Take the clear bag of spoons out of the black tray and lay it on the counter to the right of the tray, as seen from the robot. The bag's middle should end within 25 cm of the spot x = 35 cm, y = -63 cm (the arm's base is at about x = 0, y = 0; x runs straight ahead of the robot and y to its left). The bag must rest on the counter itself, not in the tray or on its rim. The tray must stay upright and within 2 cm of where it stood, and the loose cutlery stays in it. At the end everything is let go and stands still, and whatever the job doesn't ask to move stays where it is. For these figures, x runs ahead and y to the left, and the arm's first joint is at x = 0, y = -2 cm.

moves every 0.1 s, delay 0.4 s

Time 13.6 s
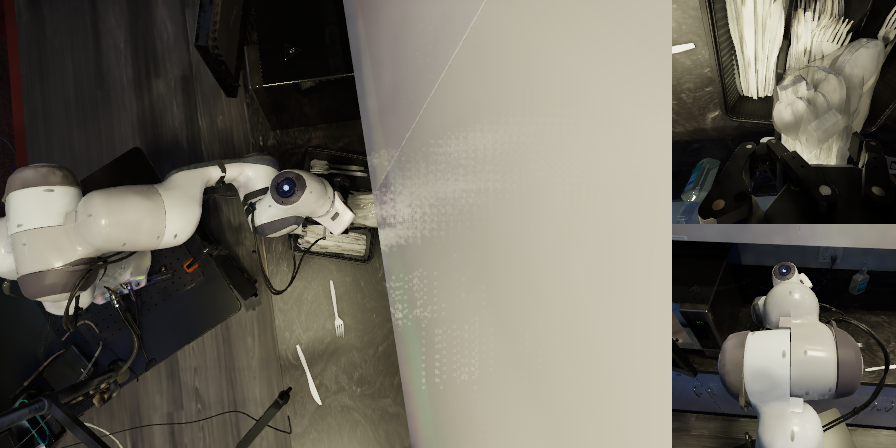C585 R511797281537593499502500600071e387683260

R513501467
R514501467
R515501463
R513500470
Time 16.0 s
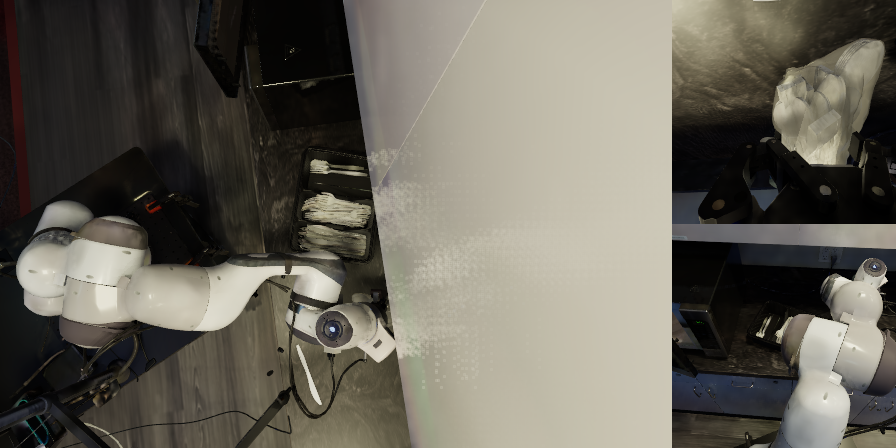C585 R535800214539592497503502600071e404696241

R517523462
R515520471
R514524476
R513525481
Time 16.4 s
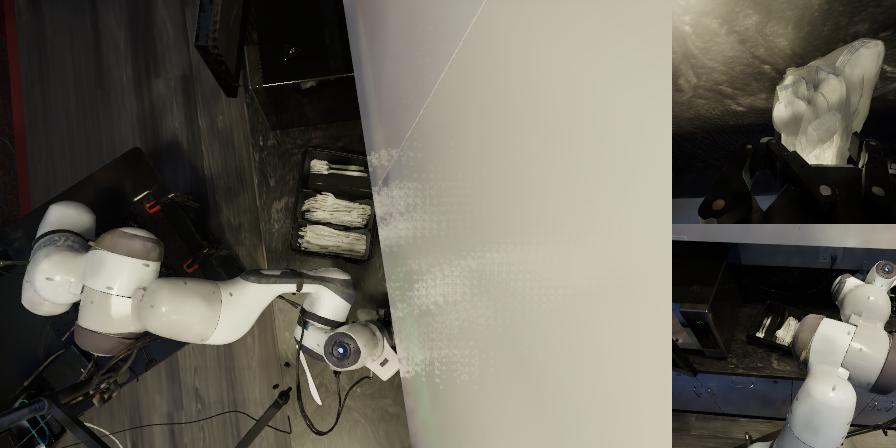C585 R538805203538592497503502600071e408702236

R511521486
R508521490
R506519494
R505516496
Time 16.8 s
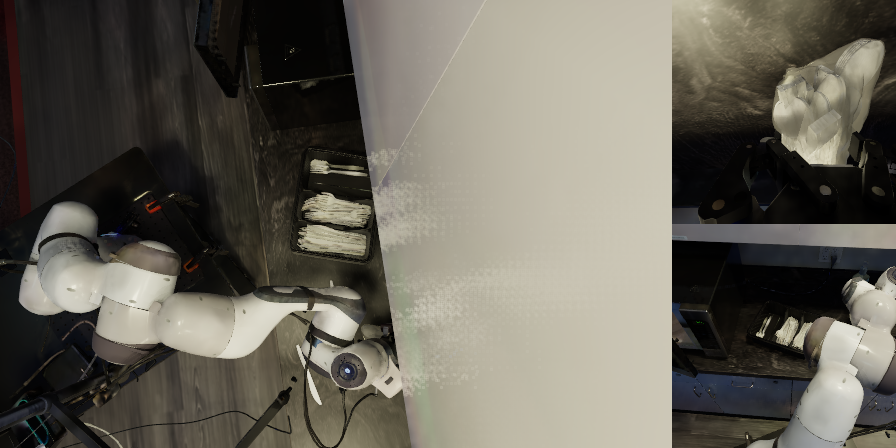C585 R541812194538592497503502600071e413709232

R505512497
R504509498
R504508498
R503508499
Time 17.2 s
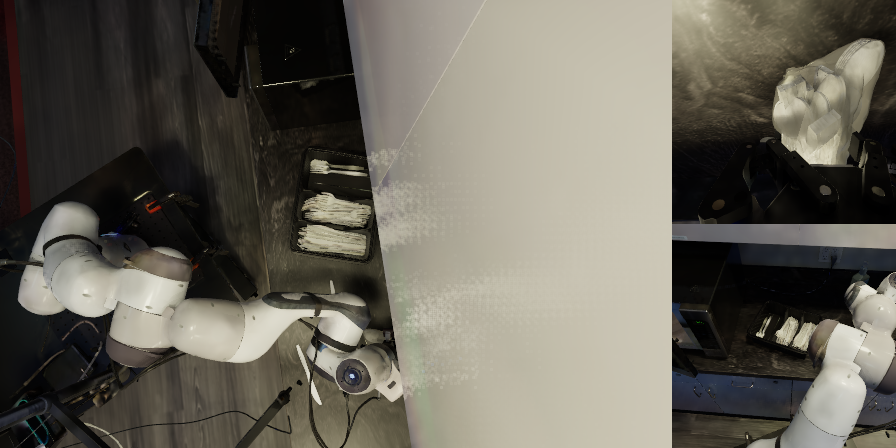C585 R542819191537593497503502600071e415714230

R503508499
R503506499
R503505499
R503505499
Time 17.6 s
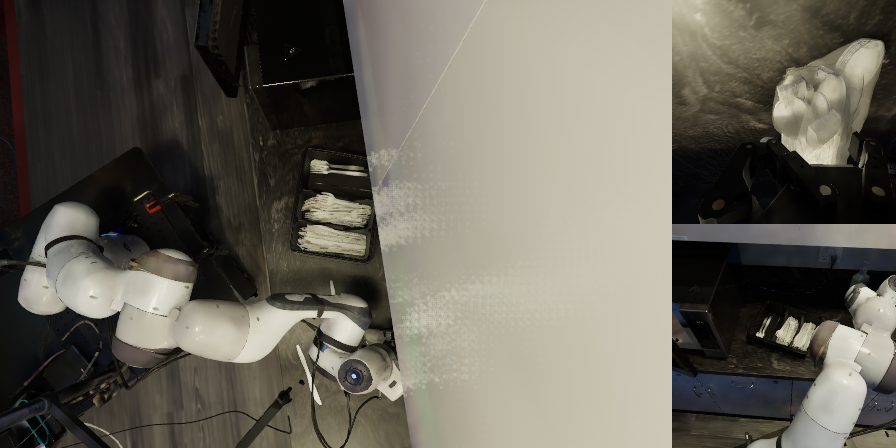C585 R543822191537593498502501600071e417717229

R503503499501500499517
R503502499501500499517
R503500499501500499517
R502501499502500499511
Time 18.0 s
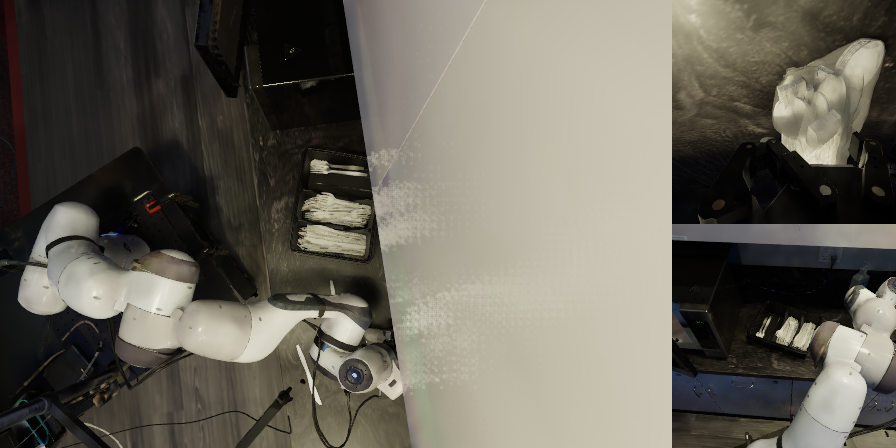C585 R543824191536593498502501600071e417718229

R500502499
R500503500
R500503500
R500503500
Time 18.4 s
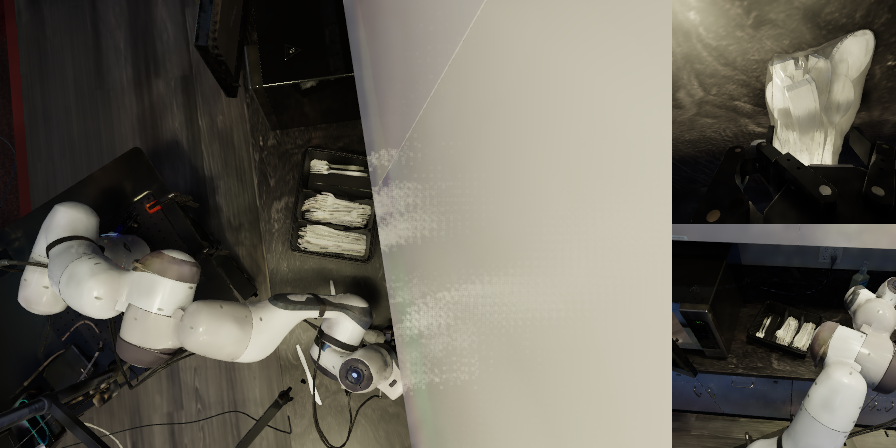C585 R543824191537593498502502600087e417718228

R500503501
R500502502
R500501502
R500501502
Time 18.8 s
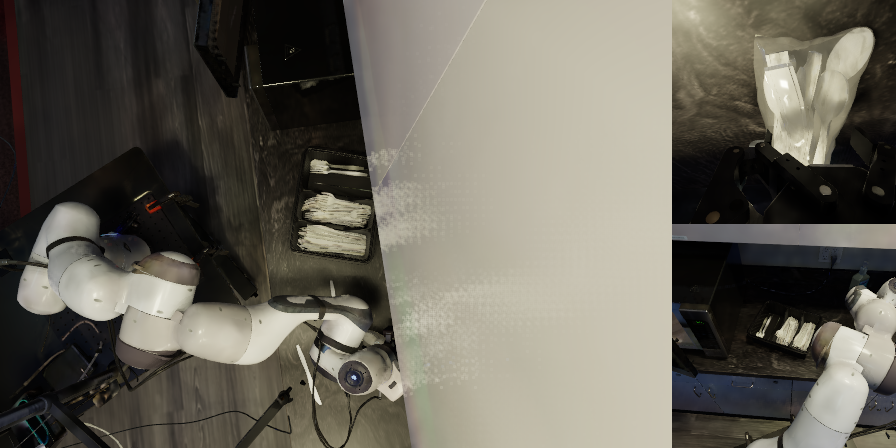C585 R543824190537593499503500600087e417719228

R500501502
R500501501
R499501501
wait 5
R497491500
R494481500
R490464499
R486448498
R481439498
R475437498
R472445497
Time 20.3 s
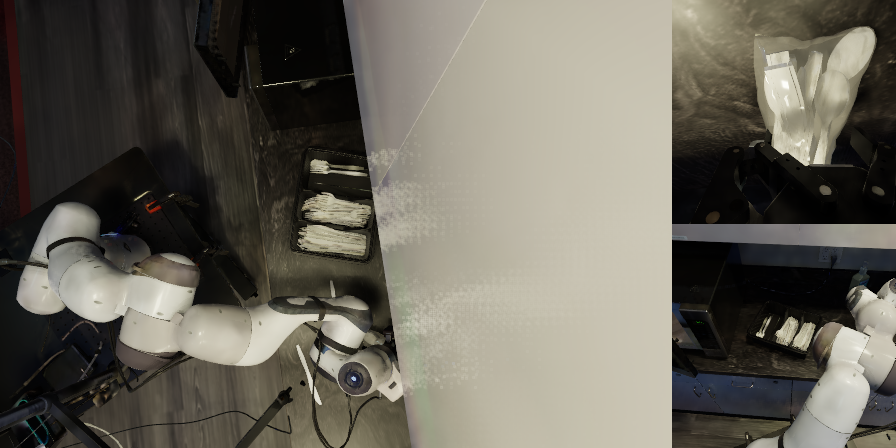C585 R544823191538592499502500600087e416717227

R472454497
R474466497
R477475497
R479484497
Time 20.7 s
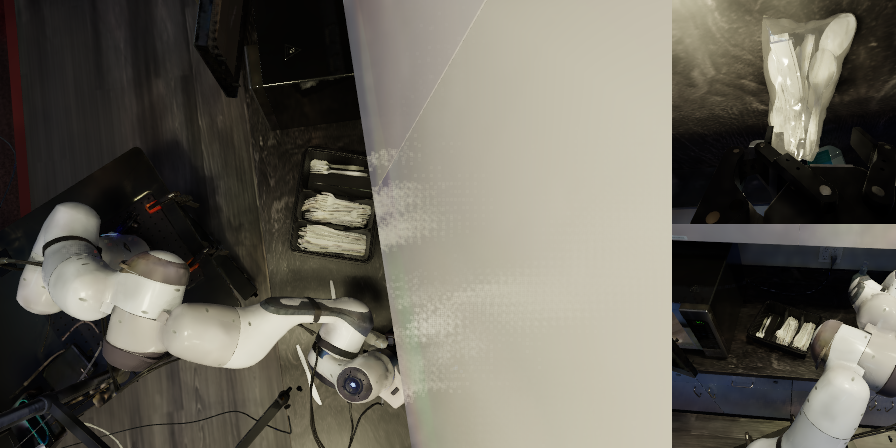C585 R544807191539592500501500600087e413711228

R482489497
R483491496
R484492496
R484491496
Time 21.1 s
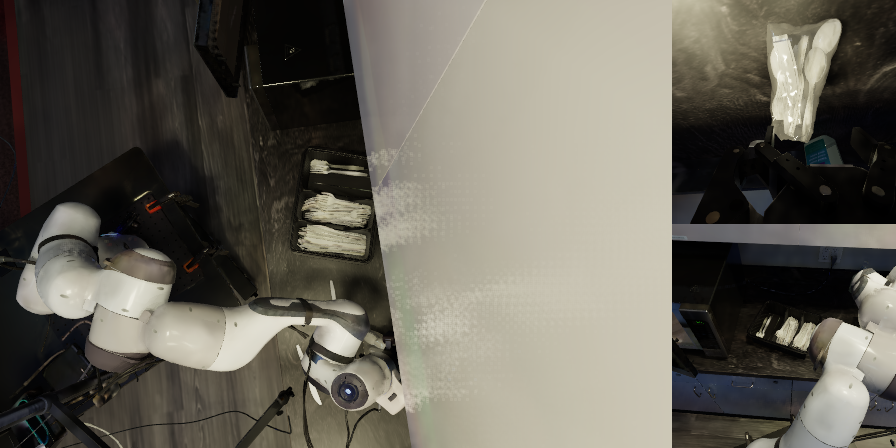C585 R541800191539592500501499600087e410706229

R485490496
R486490496
R490492498
R494496499
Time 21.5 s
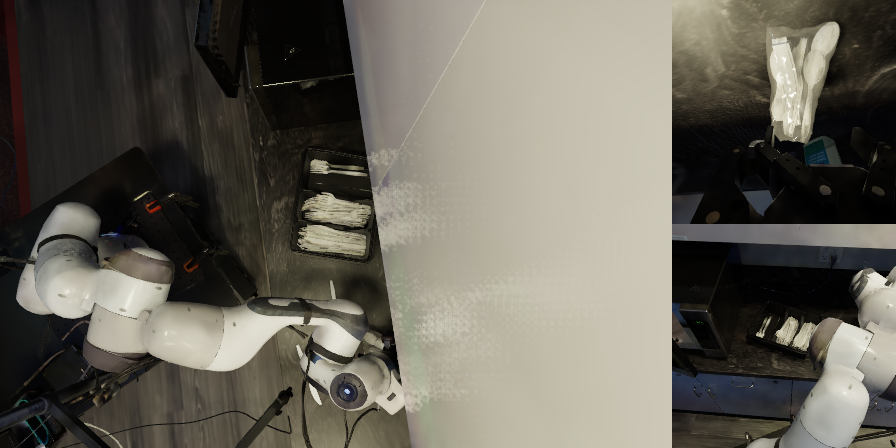C585 R540801191539592500501499600087e409705229

R498500501
R501503501
R502503500
R503502500
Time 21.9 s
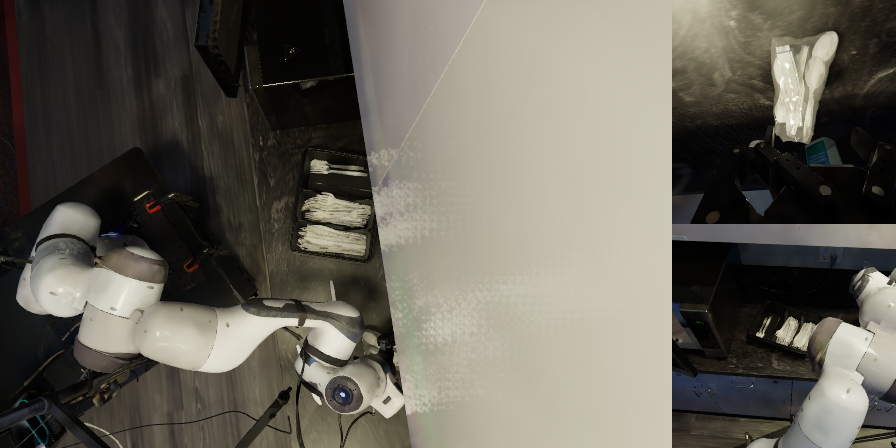C585 R537798190537593500502500600087e407703230

R504501499
R504501499
R504501499
R504501499
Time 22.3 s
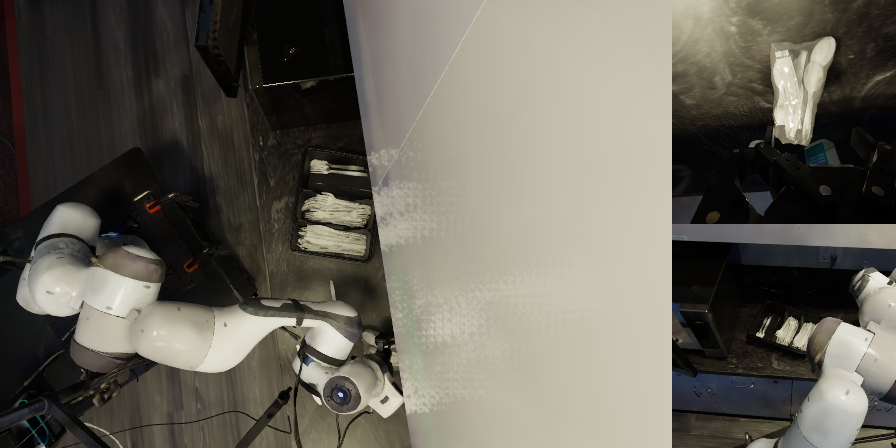C585 R536798190537593500502499600087e406702230

R504501499
R504501499
R504501499
R504501499
R504501499
R504500499
R504500499
R503500500
R501500500
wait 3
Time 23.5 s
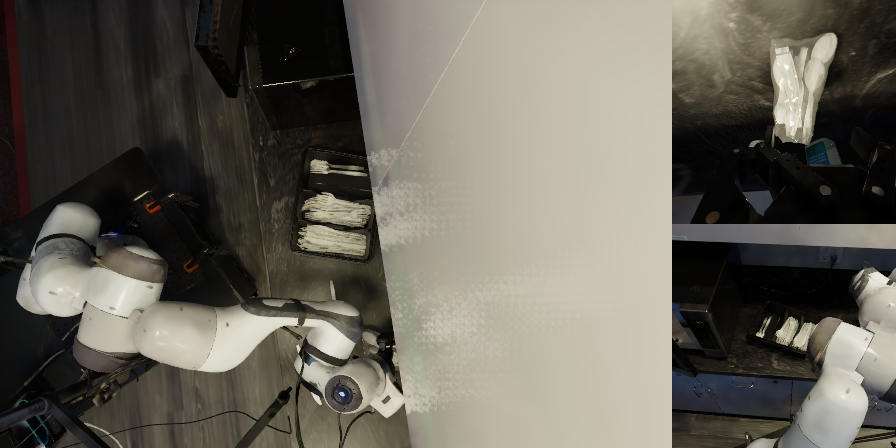C585 R537798190537593499502500600087e407703230

done
